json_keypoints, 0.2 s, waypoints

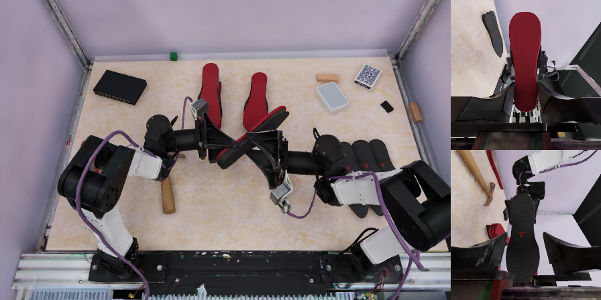R 262 -20 201, 8 100 0, -3 0 100, 87. L 265 26 196, 8 -100 3, -2 3 100, 53. Camera -165 15 956, 49 3 -87, 1 -100 -3
{"right": {"points": [251.7, -139.9, 200.9, 263.0, -20.2, 147.9, 260.1, -20.4, 254.9]}, "left": {"points": [254.5, 145.2, 192.6, 263.8, 26.5, 232.5, 265.4, 24.7, 159.1]}}

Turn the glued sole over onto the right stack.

{"right": {"points": [218.6, -169.4, 197.0, 232.1, -49.3, 145.2, 237.3, -51.7, 252.6]}, "left": {"points": [271.9, 151.2, 198.8, 283.3, 31.0, 219.9, 286.3, 32.9, 170.0]}}
